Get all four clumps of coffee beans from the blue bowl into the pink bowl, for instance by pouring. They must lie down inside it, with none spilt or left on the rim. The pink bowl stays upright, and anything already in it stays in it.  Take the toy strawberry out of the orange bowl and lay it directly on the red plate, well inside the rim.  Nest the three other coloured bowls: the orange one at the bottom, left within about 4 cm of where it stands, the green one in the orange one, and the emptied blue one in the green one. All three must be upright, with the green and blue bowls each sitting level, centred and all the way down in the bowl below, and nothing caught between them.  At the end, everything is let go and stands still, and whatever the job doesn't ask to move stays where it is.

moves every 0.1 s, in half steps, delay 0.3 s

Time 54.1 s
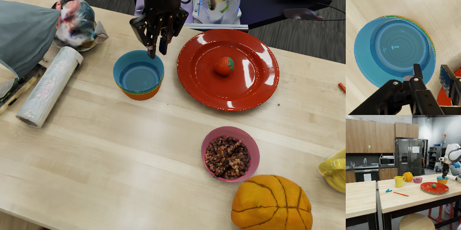C563 R489610348485596478579525557039e522516475

R508460504512504504530
R507488506509502501520
R505500509508502499511
R507500508507502497500
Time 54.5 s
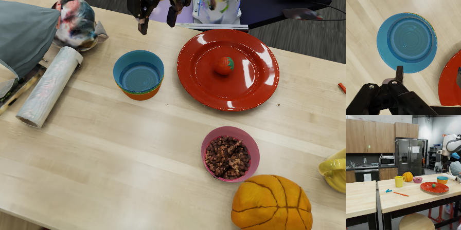C563 R490595348479596483578527556077e523516477

R507498508506502498500
R506496504
R503496503
hold
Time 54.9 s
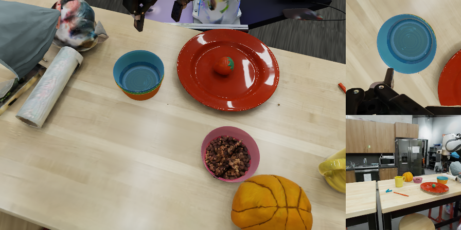C563 R490595348479597486579525556088e524516476

hold
R497500503
R497502503
R496502501
